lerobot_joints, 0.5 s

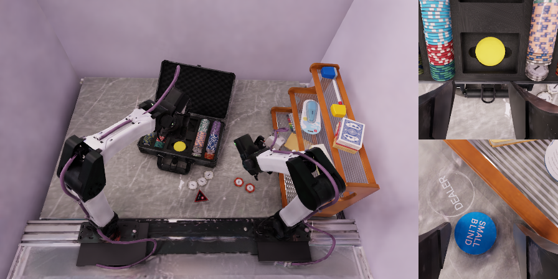R joints 28 91 35 -12 56 62, 292 -291 32, 56 -64 -52, -73 -68 4, 68. L joints -37 99 82 -46 -12 -21, 327 89 141, 47 -11 -87, -23 -97 0, 59. Camera -187 -1 951, 52 -4 -85, -1 -100 4
{"right_j1.pos": 27.6, "right_j2.pos": 91.3, "right_j3.pos": 34.7, "right_j4.pos": -12.4, "right_j5.pos": 55.7, "right_j6.pos": 61.8, "right_grip.pos": 80, "left_j1.pos": -37.2, "left_j2.pos": 98.9, "left_j3.pos": 81.8, "left_j4.pos": -46.4, "left_j5.pos": -11.7, "left_j6.pos": -20.9, "left_grip.pos": 68}

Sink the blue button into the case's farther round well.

{"right_j1.pos": 27.3, "right_j2.pos": 93.6, "right_j3.pos": 33.2, "right_j4.pos": -6.3, "right_j5.pos": 53.2, "right_j6.pos": 61.6, "right_grip.pos": 79, "left_j1.pos": -37.2, "left_j2.pos": 98.9, "left_j3.pos": 81.8, "left_j4.pos": -46.4, "left_j5.pos": -11.7, "left_j6.pos": -20.9, "left_grip.pos": 67}
